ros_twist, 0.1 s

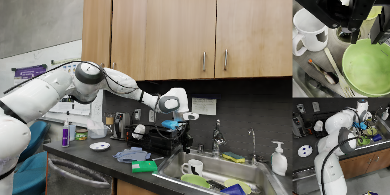R 624 -439 228, 6 -17 -98, -77 -63 6, 23. Camera -177 -547 504, 91 41 0, 41 -91 4

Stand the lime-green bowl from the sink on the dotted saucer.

twist: {linear: {x: 0.002, y: -0.006, z: -0.001}, angular: {x: -0.01, y: -0.02, z: 0.00}}
gripper: {position: 0.023}
